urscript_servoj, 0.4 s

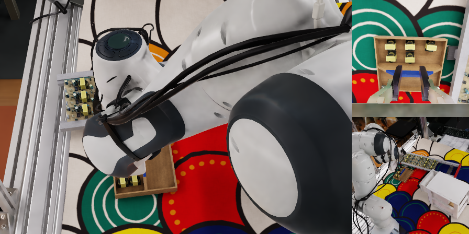R joints 9 18 21 -135 -15 152 -12, 437 268 77, 1 0 -100, 99 16 1, 27. Camera -7 207 892, 54 -3 -84, -2 -100 2
servoj([0.1596, 0.3224, 0.3646, -2.3534, -0.2674, 2.6493, -0.2047])
rq_move(170)

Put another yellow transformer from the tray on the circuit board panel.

servoj([0.1822, 0.4132, 0.3255, -2.3364, -0.3169, 2.7163, -0.1671])
rq_move(167)
